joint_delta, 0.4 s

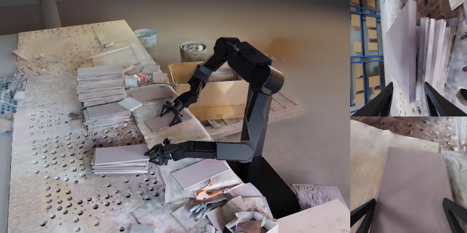R joints -9 41 52 -112 -27 -40 39, 380 -203 23, 76 10 -64, 23 -96 13, 99. L joints 32 -24 -41 73 -46 -20 2, 587 109 47, 78 -50 -38, -39 9 -92, 45. Camera 934 1408 1214, -29 -77 -56, -93 35 0

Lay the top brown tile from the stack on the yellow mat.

R523548445513450488468499 L500500500500500500500499
